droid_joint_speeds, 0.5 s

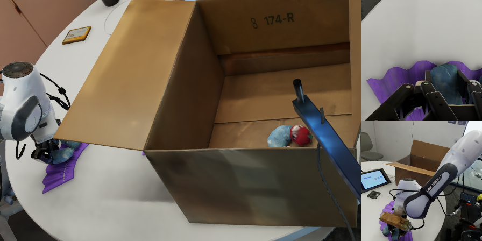R joints 25 52 8 -96 28 153 90, 568 399 25, -4 34 -94, 100 8 -1, 38. Camera -4 -561 871, 56 48 -67, 31 -88 -36

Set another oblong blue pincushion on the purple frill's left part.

[0.00, -0.16, -0.02, -0.09, -0.01, -0.07, 0.04, 0.38]
